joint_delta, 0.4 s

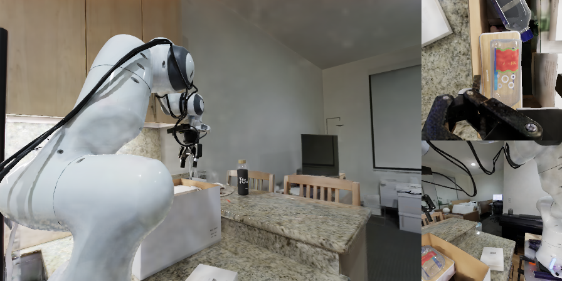R joints 32 23 4 -80 3 90 41, 495 374 352, -24 -7 -97, 6 99 -9, 88. Camera -90 -342 455, 72 70 2, 70 -72 -3

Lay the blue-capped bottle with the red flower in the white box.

R502484500476509508489501
